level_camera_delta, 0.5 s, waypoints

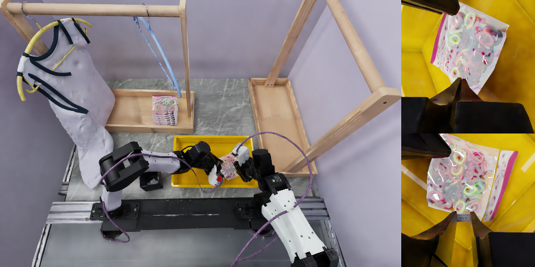R 187 879 286, -42 75 52, 75 -3 66, 19. L 106 899 328, 84 55 1, -44 68 -59, 2. Camera 936, 1 88 47, 100 -1 0

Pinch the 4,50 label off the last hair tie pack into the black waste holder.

R520438458507495513489 L505460505500500500499
